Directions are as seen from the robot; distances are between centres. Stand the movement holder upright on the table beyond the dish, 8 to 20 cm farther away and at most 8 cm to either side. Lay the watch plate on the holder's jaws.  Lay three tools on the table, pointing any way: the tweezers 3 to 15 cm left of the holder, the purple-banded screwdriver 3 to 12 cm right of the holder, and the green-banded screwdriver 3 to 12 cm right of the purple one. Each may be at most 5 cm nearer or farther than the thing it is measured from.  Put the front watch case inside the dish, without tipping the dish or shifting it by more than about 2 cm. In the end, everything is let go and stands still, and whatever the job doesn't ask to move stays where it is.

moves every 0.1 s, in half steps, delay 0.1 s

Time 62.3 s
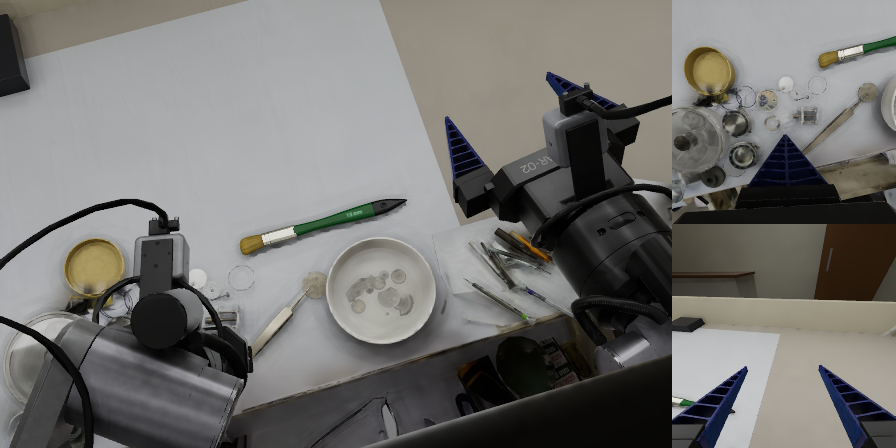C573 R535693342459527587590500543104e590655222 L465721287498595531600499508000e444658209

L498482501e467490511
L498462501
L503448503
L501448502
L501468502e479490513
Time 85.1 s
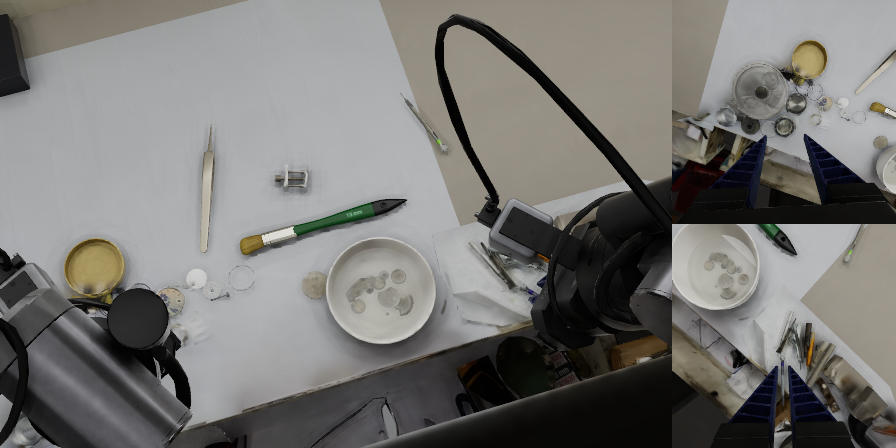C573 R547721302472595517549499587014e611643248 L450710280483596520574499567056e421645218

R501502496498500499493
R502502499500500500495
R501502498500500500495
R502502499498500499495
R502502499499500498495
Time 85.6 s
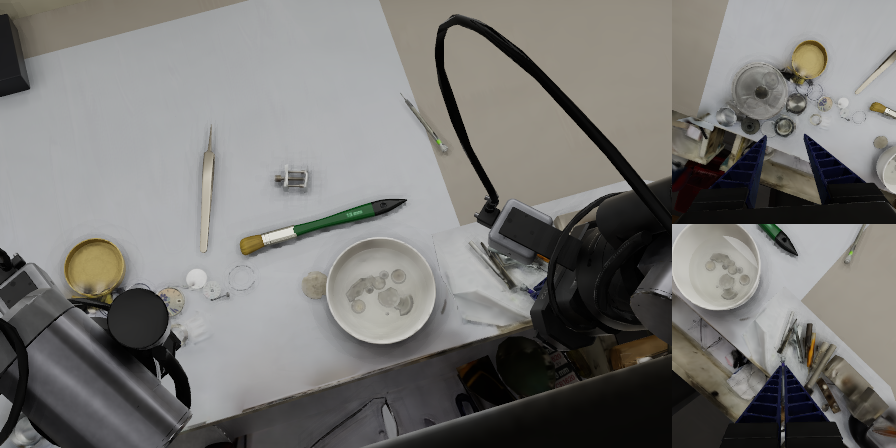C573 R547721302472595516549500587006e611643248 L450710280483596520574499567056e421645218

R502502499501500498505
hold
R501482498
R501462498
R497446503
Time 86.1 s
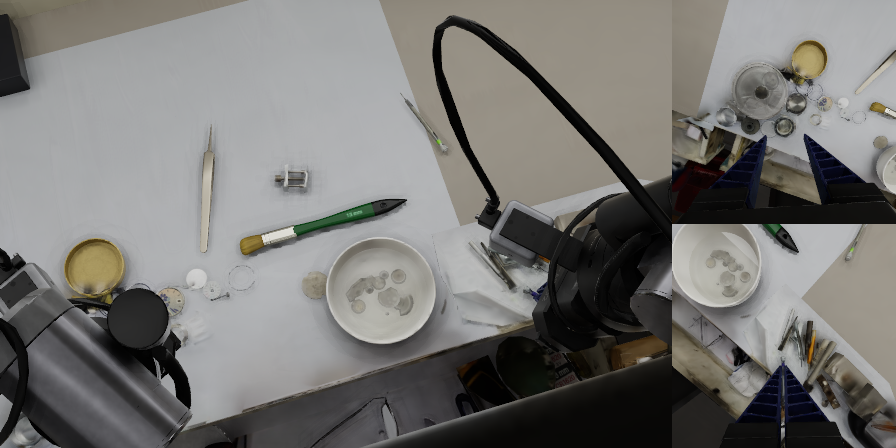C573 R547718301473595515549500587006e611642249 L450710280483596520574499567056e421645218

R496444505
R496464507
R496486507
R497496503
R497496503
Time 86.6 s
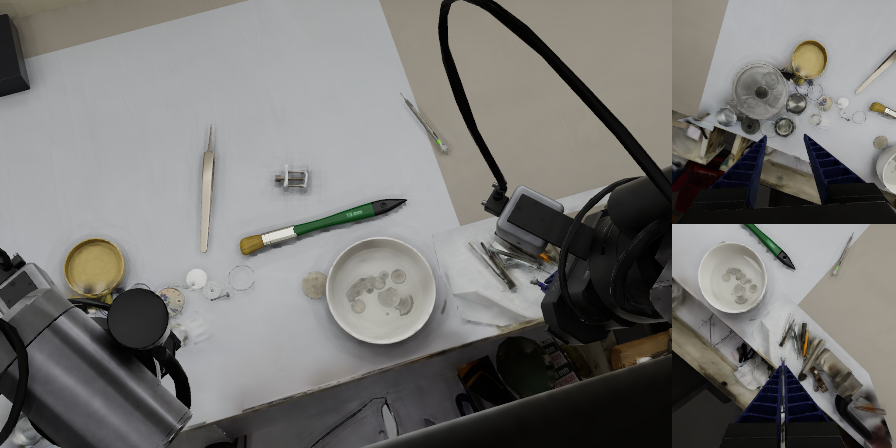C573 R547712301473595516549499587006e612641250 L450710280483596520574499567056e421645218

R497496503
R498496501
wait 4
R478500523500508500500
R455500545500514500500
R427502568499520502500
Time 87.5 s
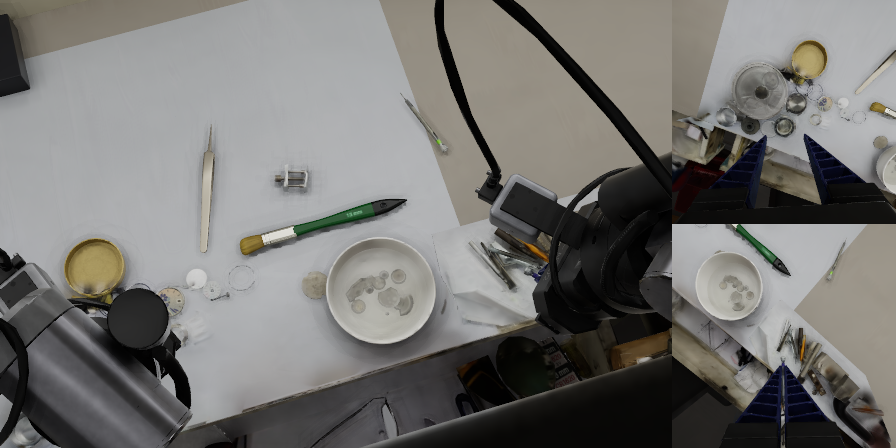C573 R543711306473595518554499584006e606643255 L450710280483596520574499567056e421645218

R415502581500526500500
R409500587500528500500
R409502587500528500500
R411502588500528500500
R409502585498528499500
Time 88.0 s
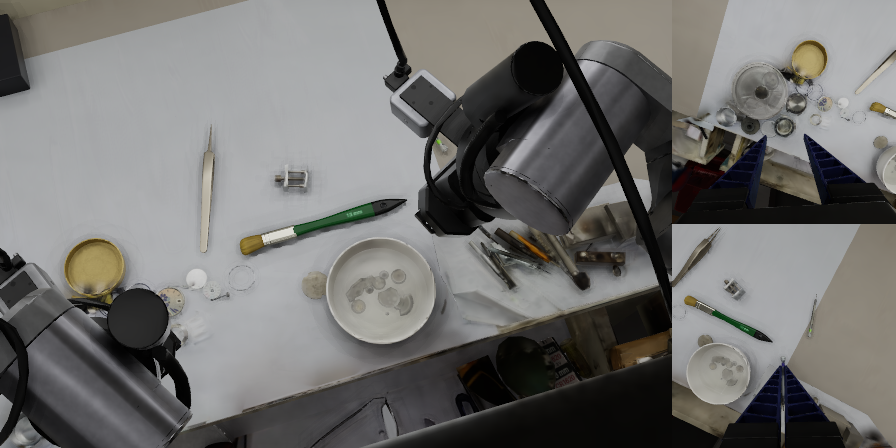C573 R520711328478595524574500568006e581646271 L450710280483596520574499567056e421645218

R411502586500528500500
R414502585501528498500
R432518567499524498500
R446532553500518500500
R482546526499510498500
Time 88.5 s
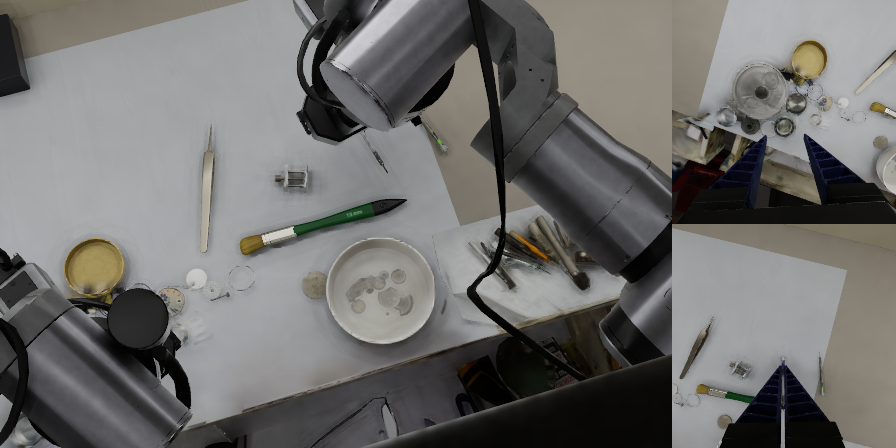C573 R500714347484595528587500549006e556638283 L450710280483596520574499567056e421645218

R498546506e478482510
R504536499e498490508
R506522502
R502510501500498500515
R501504498500498500515
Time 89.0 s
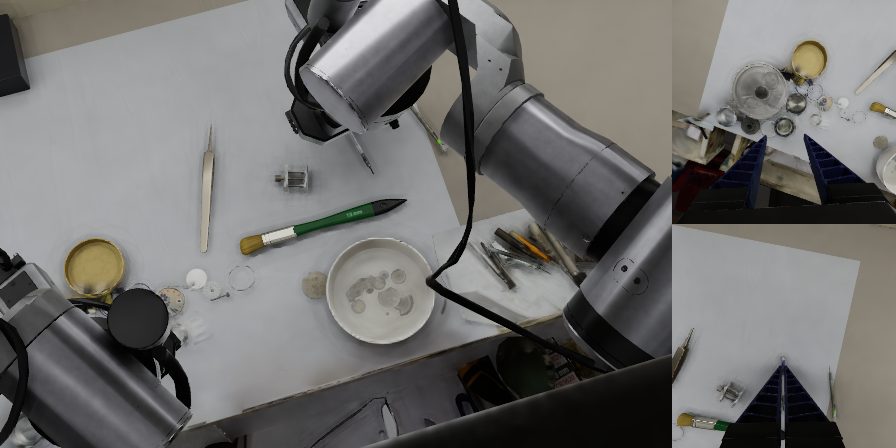C573 R500721348485595528588500548010e550635285 L450710280483596520574499567056e421645218

R500502500500500500510
hold
hold
hold
hold
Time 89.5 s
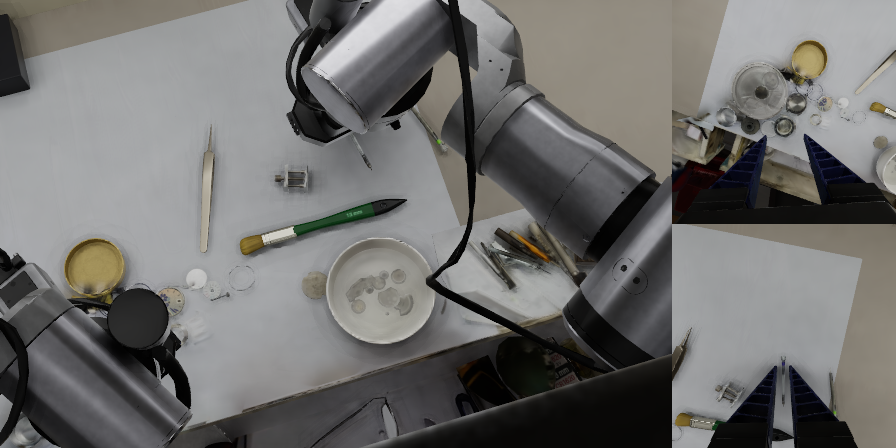C573 R500721348485595528588500548019e551634285 L450710280483596520574499567056e421645218

hold
R500474500 L500520500
R500448500 L500538500
R499422502 L502544494
R500412500 L502542494
R533426502505500504520 L501530496e499498504
R566448501507502504520 L499522496e494494505
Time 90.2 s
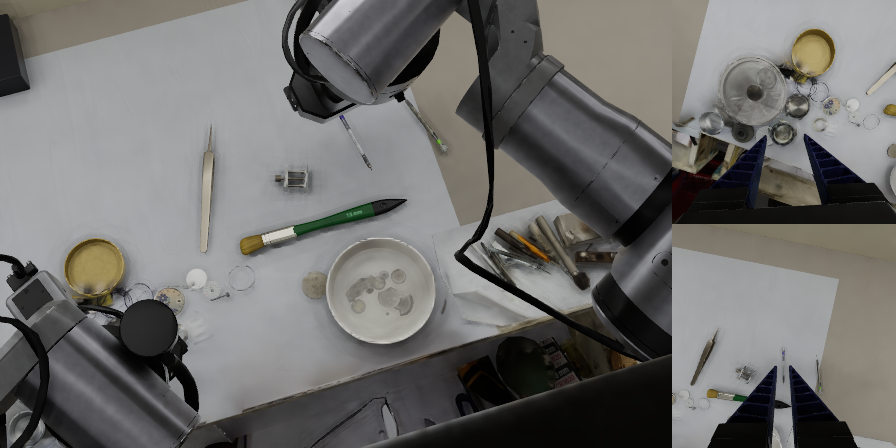C573 R501703348484594529587500549027e560635286 L451719280483596521574499567056e422646217

R604482496508504502512e613522486 L498510499498500499460
R608494495509502505500e619520473 L499506498498500499460
R619504494510502503500 L500502500500500500460
R614502495509504505500 L500502500500500500460
R616502496509504505500 L500502500500500500460
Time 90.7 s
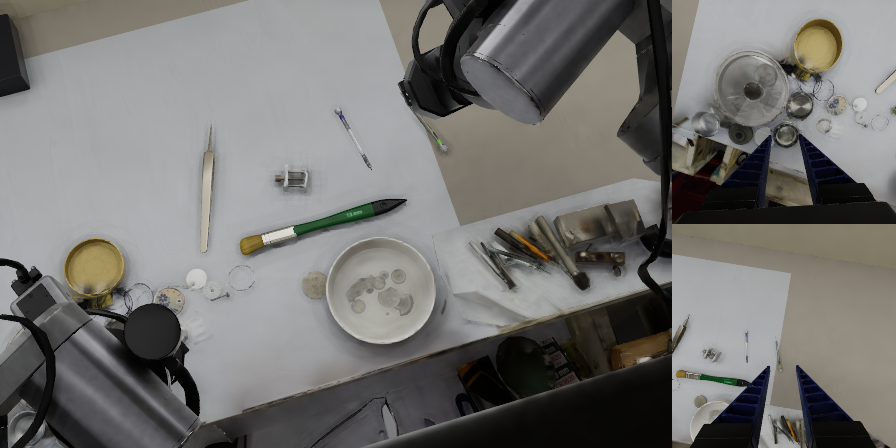C573 R530701348482591537589499545039e586639279 L451720280483596520574499567042e421645217

R617502494509504505500
R610502496509504505500 L498482499
R602502495507502504500 L498462499e483482514
R578502497505502504500 L501448502e480478519
R561502498 L503448503
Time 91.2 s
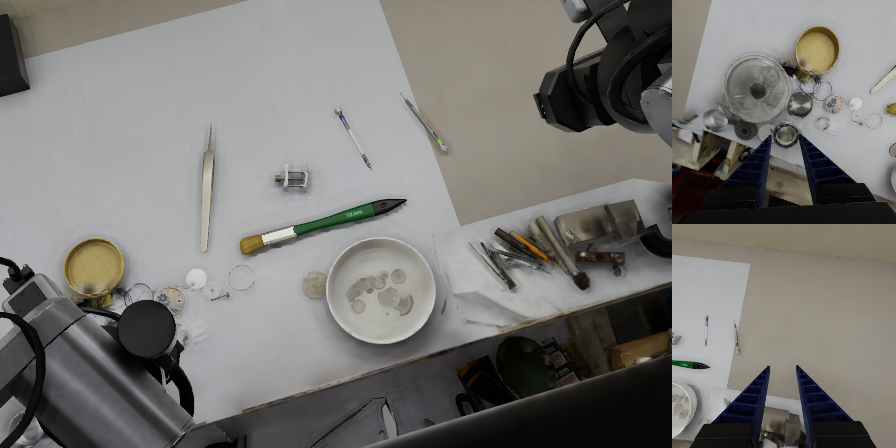C573 R556702348479587544590500543039e605637268 L450714279483596520574499567042e420644218

R528500496 L503468503
R511500499 L501488504
hold
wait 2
L526498510500510500490
L554496521500520500490
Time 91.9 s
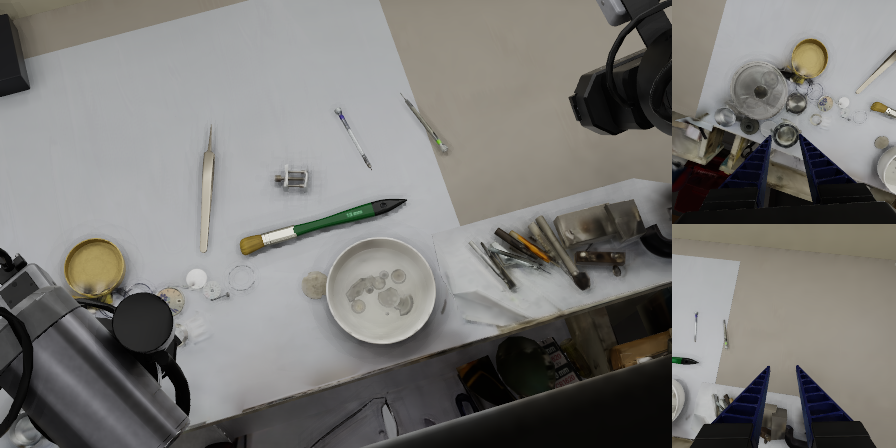C573 R559702347479587544590500543039e609636265 L452710280483596521576499565042e420642223

L588498533500534500490
L602498542499540502490
L612496544500542500490e556494578
L610496544502542501490e556488576
L610498544502542501490
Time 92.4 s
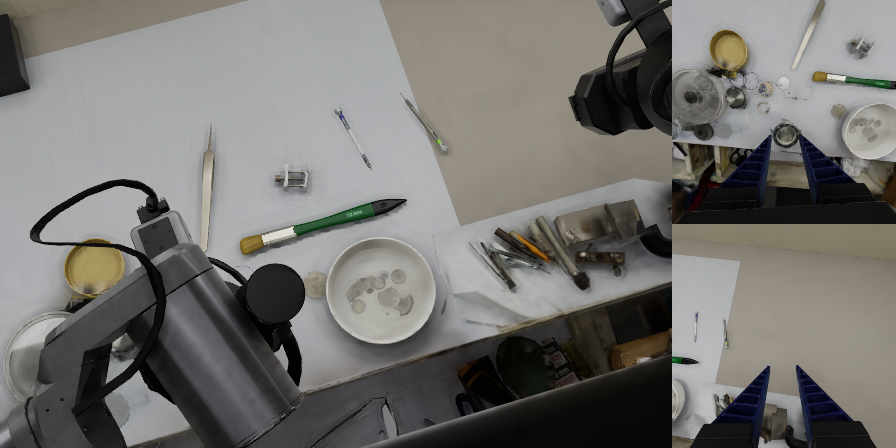C573 R559702347479587544590500543039e609636265 L478709290492596525593499536042e433642237

L612498544499542502490
L608498543499540502490
L608498543502540501490
L584514534500532500479
L563528527500524500500e551480530
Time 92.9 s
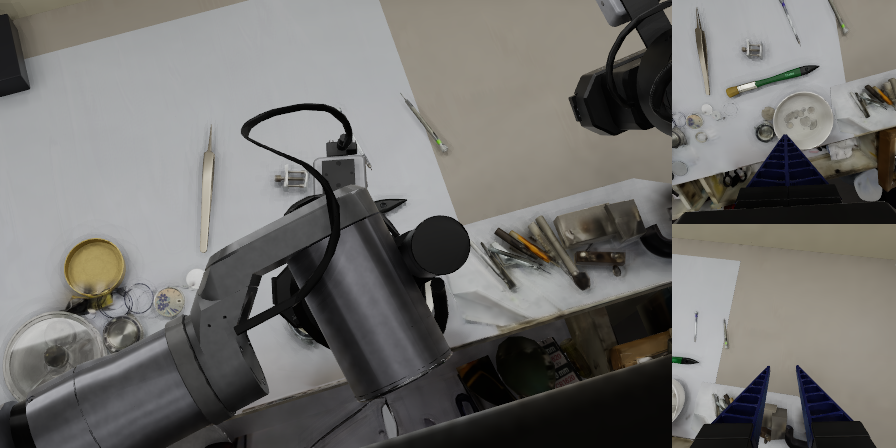C573 R559702347479587544590500543039e609636265 L506710300501596527600499500000e448639250

L500500500500500500500
L500500500500500500500
L510506503
L513508500
hold
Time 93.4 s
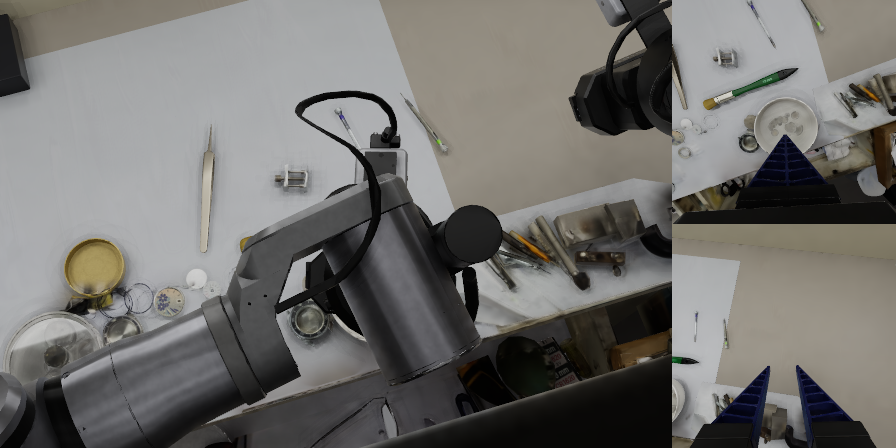C573 R559702347479587544590500543039e609636265 L509712301503596526600498497000e451637253

hold
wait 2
L487498496500522500540
L474498490500546500540
L466498490502552501540
L472496487502554501525
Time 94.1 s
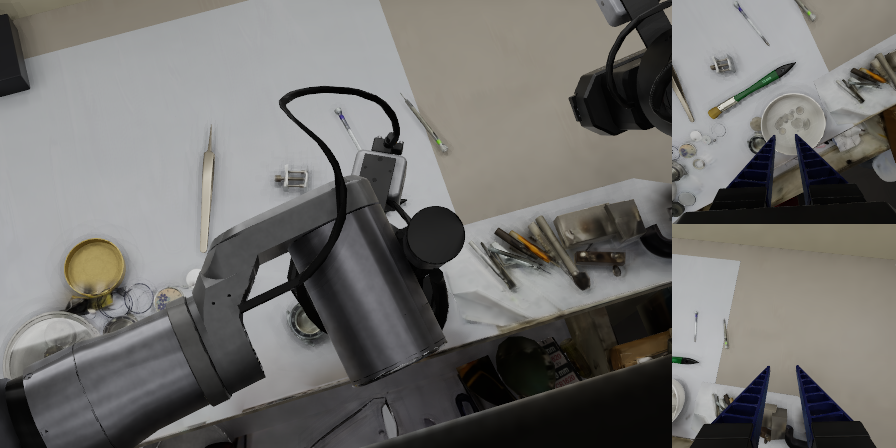C573 R559702347479587544590500543039e609636265 L504712300509596525596499471043e445635252

L471496487500554500512
L468496488500552500500
L466496490501552502500
L468496488502552501500
L470496489500552500500
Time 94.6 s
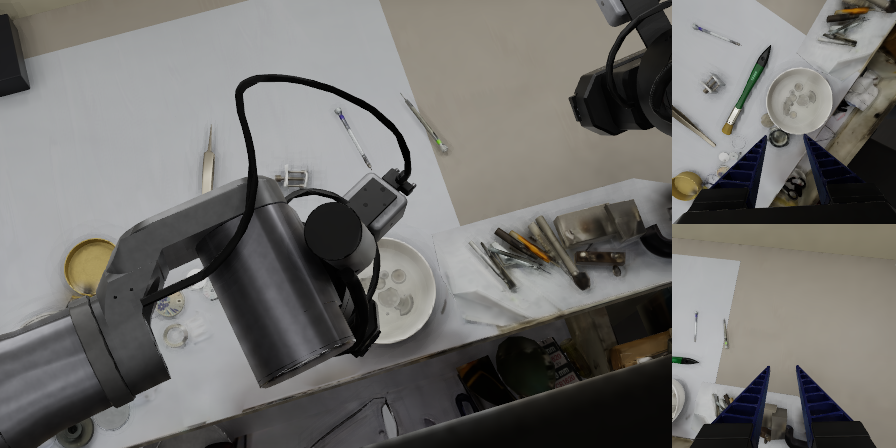C573 R559702347479587544590500543039e609636265 L496711296520596518569499428055e433630251

L468496488499552502500
L481498494500528500500
L492500500e495504494
hold
hold
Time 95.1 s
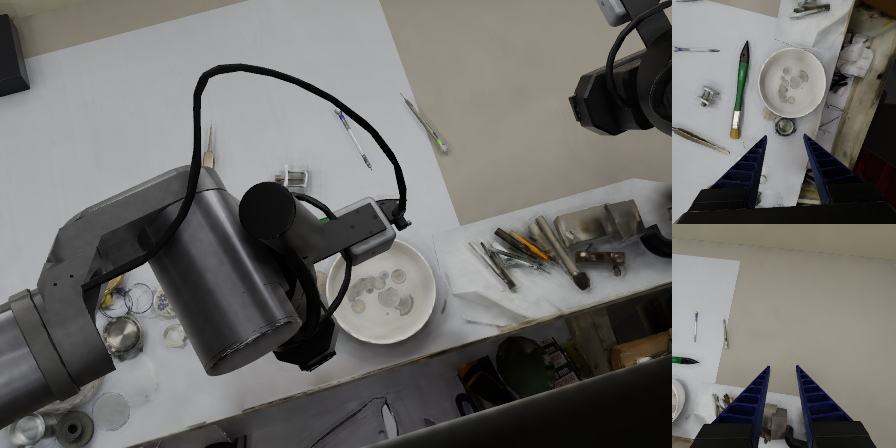C573 R559702347479587544590500543039e609636265 L492710295523596513552499414055e428628250

hold
hold
L500518500
L502538501
L501544498
L499540498
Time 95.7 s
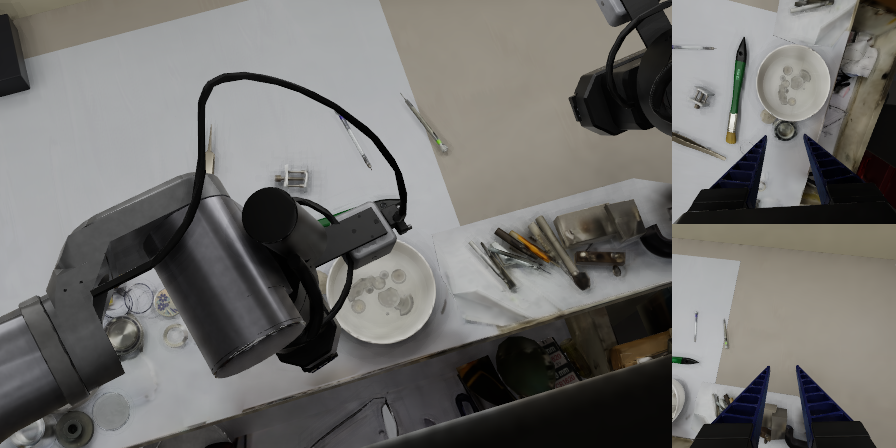C573 R559702347479587544590500543039e609636265 L492716295523596513552499414055e429630249

L499528498
L501520498
L500510500500500500460
L500506500500500500460
L500502500500500500460
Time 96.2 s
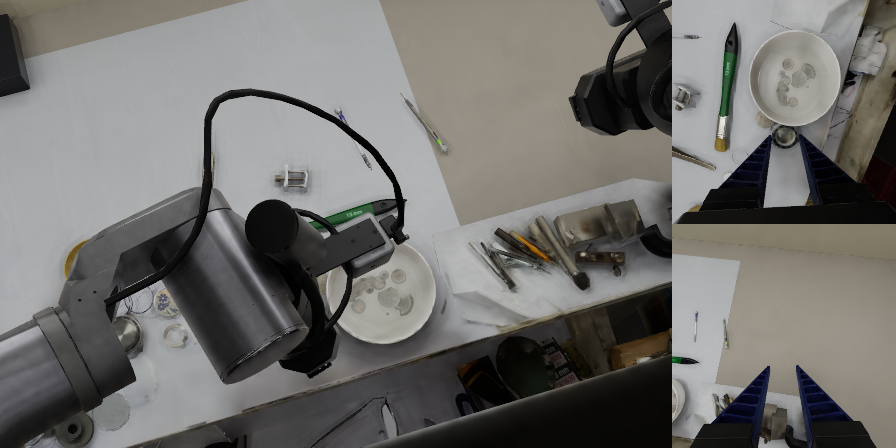C573 R559702347479587544590500543039e609636265 L492720295523596513552499414039e431632248

L500502500500500500462
L500504500500500500462
L500504500500500500462
L493486496
L488470492
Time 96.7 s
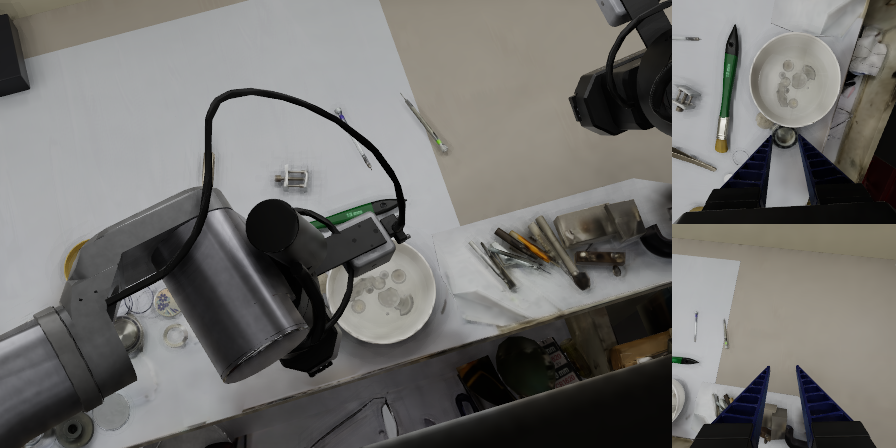C573 R559702347479587544590500543039e609636265 L492720295523597513552500414039e430631249

L495450494
L504438501
L503460503
L501486502
hold
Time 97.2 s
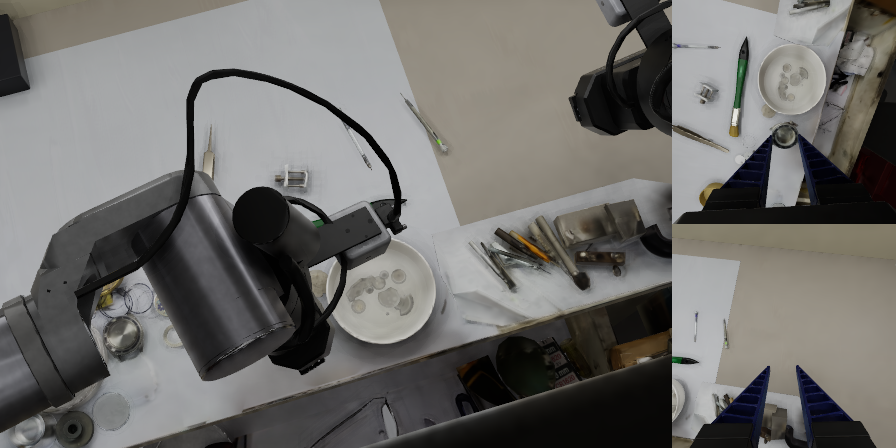C573 R559702347479587544590500543039e609636265 L491711294523596513552500414039e428628250

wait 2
L522498509
L545498518
L570496530
L579496536
L564514530
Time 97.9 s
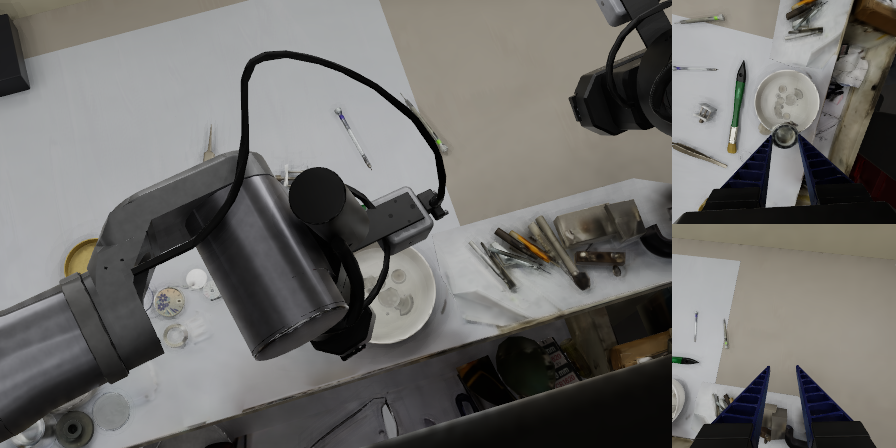C573 R559702347479587544590500543039e609636265 L504710299523596513551499414039e437629254

L540534520
L515540511
L505532504
L496524501
L500518500
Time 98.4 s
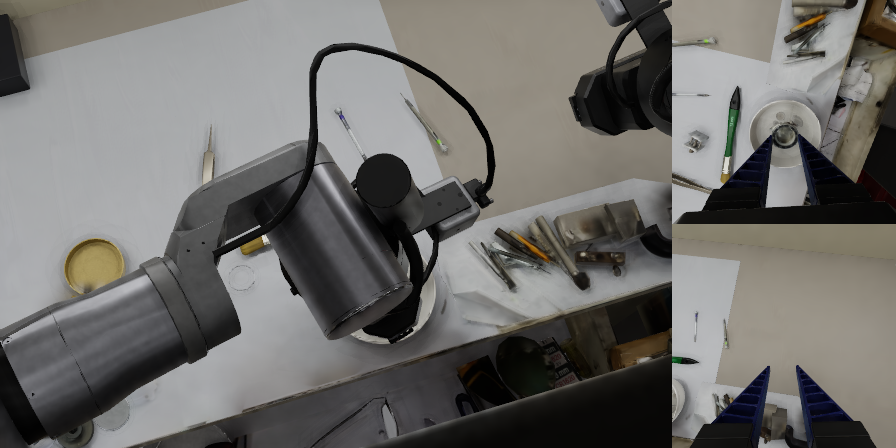C573 R559702347479587544590500543039e609636265 L509717301523596513552499414039e446631256

L499510502502500501514
L500504500502500501512
L502502501500500500510
hold
hold
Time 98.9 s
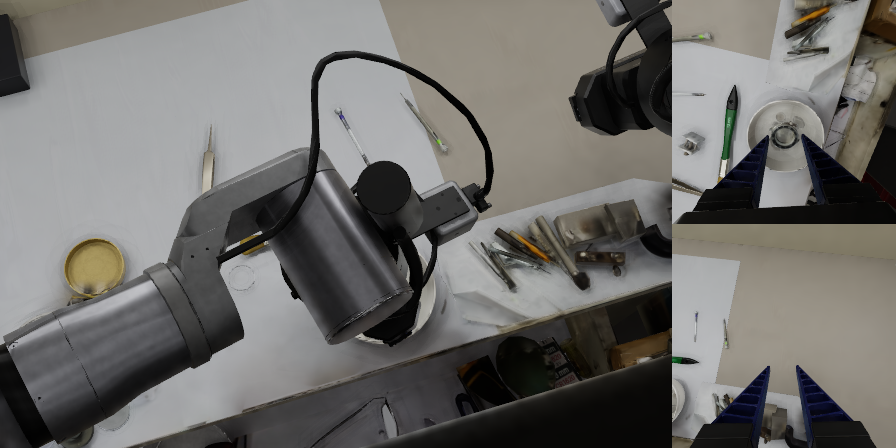C573 R559702347479587544590500543039e609636265 L509719302522597513552500415049e447632256

hold
hold
L500478500
L500458500
L490452505501510498492
L482458505501518498492
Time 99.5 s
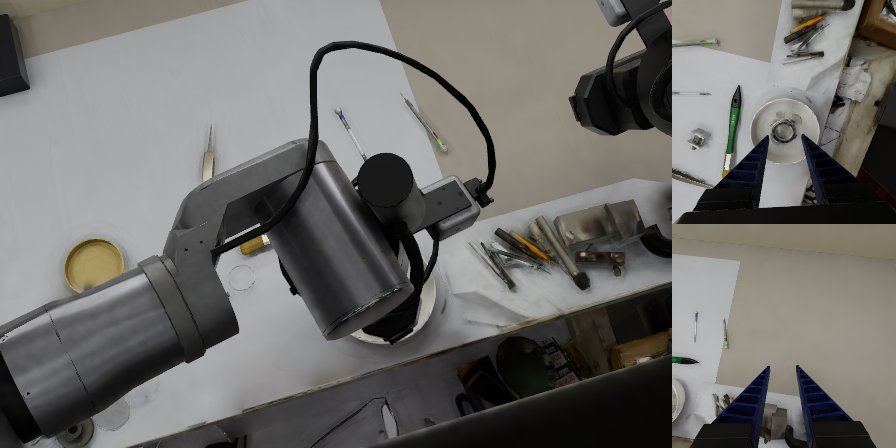C573 R559702347479587544590500543039e609636265 L509712301524596512549499413046e444630256

L460478507502532499500
L452494508501548498500
L440506511501550498500
L440506513501548498500
L443508510501542498500
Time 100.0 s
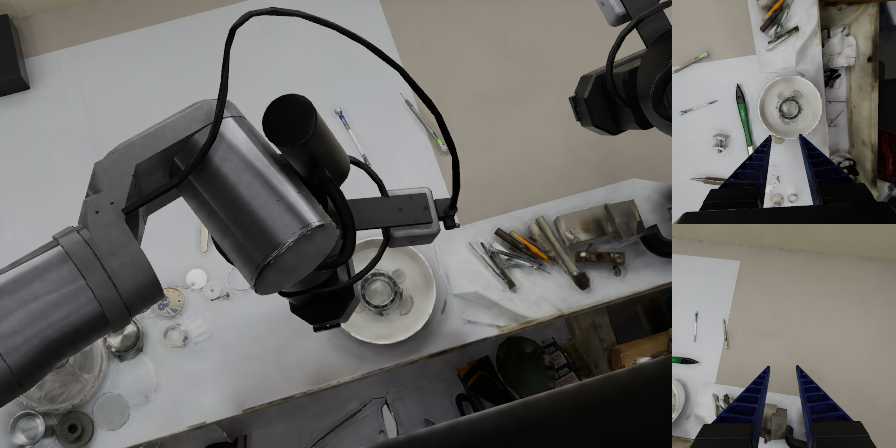C573 R559702347479587544590500543039e609636265 L497711302529596502509499400042e437625257

L450506512501536498500
L472502508501520498500
L490500505
hold
hold
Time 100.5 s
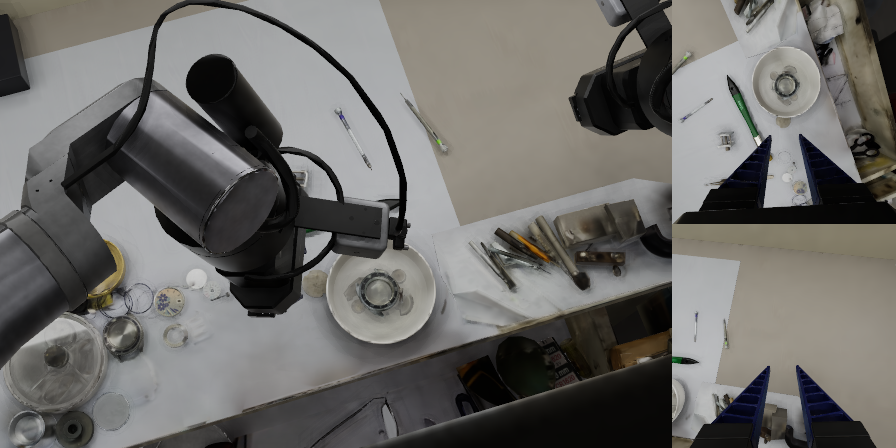C573 R559702347479587544590500543039e609636265 L490712304530595497493499400042e436625256

L508520502
L518542503
L513546500
L505538497
L500526500
L500520500
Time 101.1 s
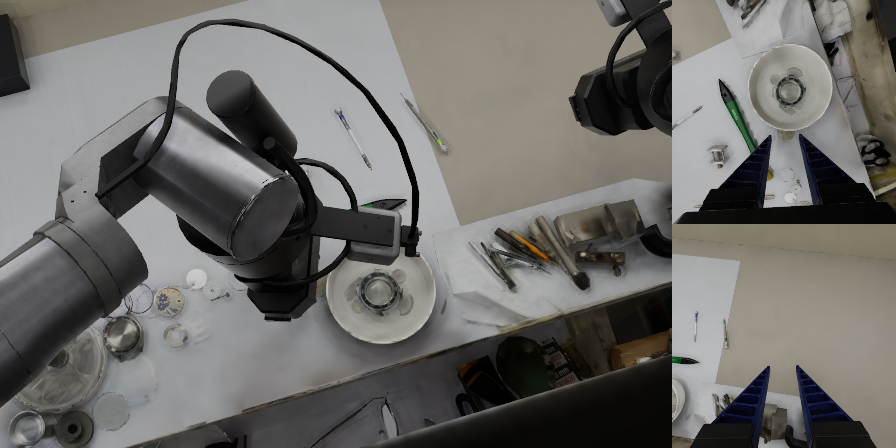C573 R559702347479587544590500543039e609636265 L494720305530595497493500400042e440628257

L498512501
L496506499
L498504499499500502494e498490506
L498502499499500502494e498490506
L496502499501500502488
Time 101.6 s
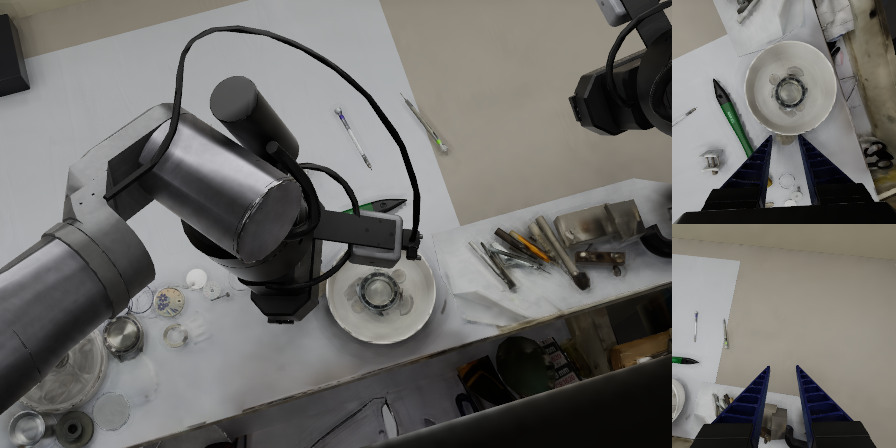C573 R559702347479587544590500543039e609636265 L494721305530595497493499400037e441628257

L496502499500500500488
L501500498500500500488
L498500499500498500488
L498500499500500500494
L500500500500500500494
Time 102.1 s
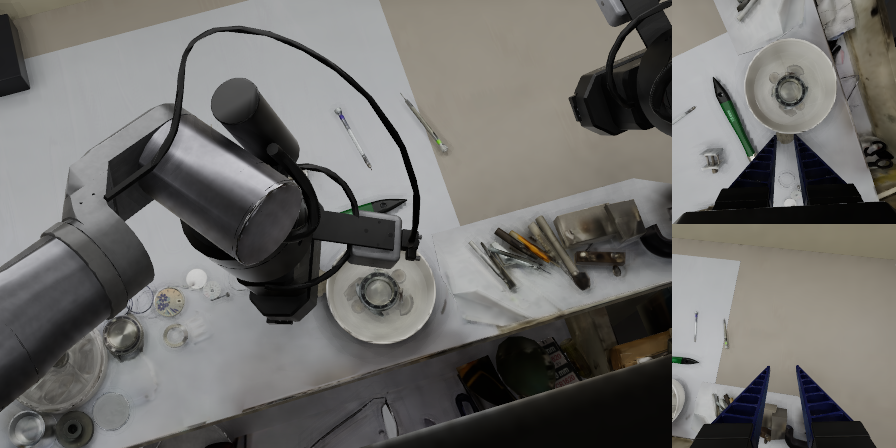C573 R559702347479587544590500543039e609636265 L493721305530595498493500400027e440627257

L494492500500500500494
L485486500500500500504
L485472502
L491460503
L494454505
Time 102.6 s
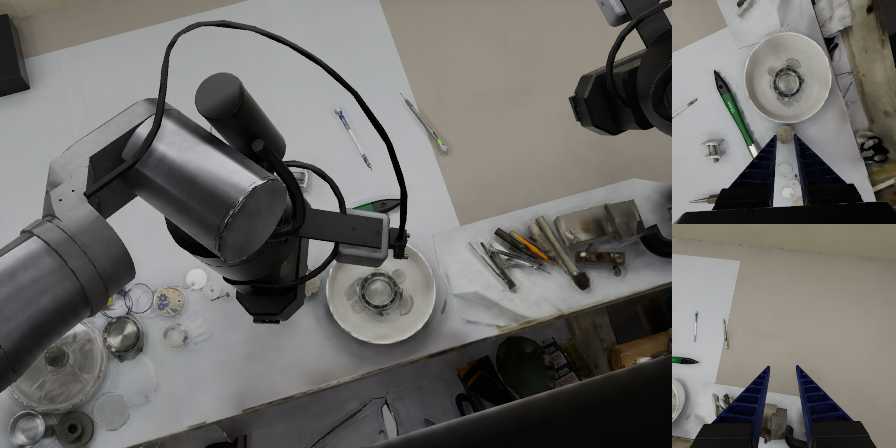C573 R559702347479587544590500543039e609636265 L490717304529596497493499400027e437625257

L495452503
L499470502
L501488502
hold
hold
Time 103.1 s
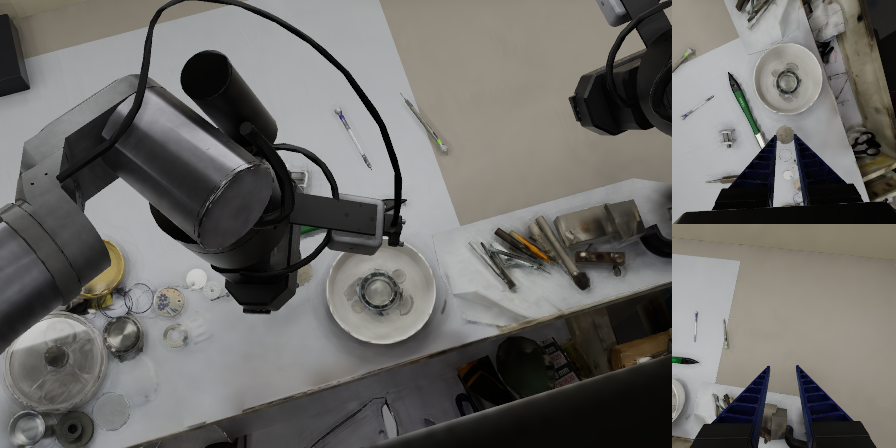C573 R559702347479587544590500543039e609636265 L490711305530595497493499400027e434622257

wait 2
L500498513500478500500
L501498523500454500500
L500498529502448501500
L500500527502450501500
L500500527500448500500
L503500526501448498500
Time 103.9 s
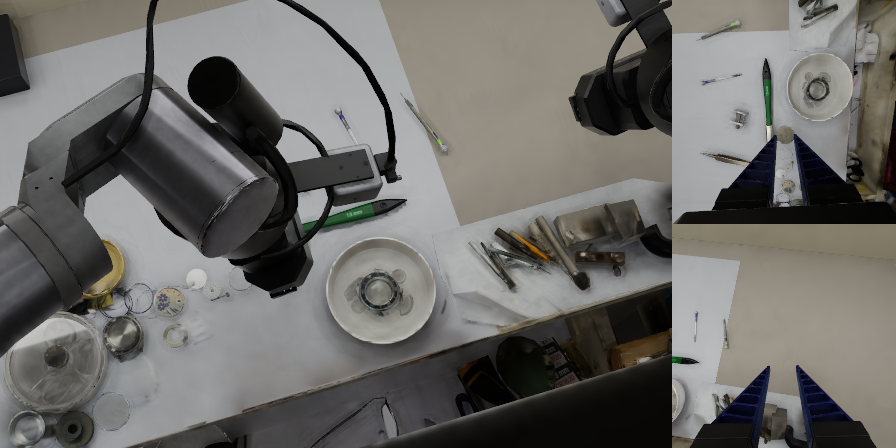C573 R559702347479587544590500543039e609636265 L489711311527596511539499408027e434623257

L502500528502450499500
L501500525500450500500
L503498526500448500500
L498498529502448501500e521518498
L498498529502450501500e525520499
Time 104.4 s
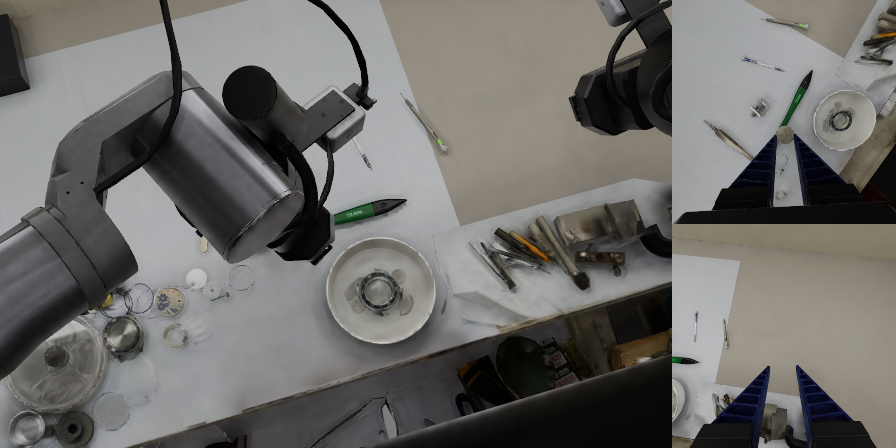C573 R559702347479587544590500543039e609636265 L489710319518595524578501437027e438625257

L499502523499448498500
L498502527500446500500
L496500528499446502500
L498498527500450500500
L496498528502448501500
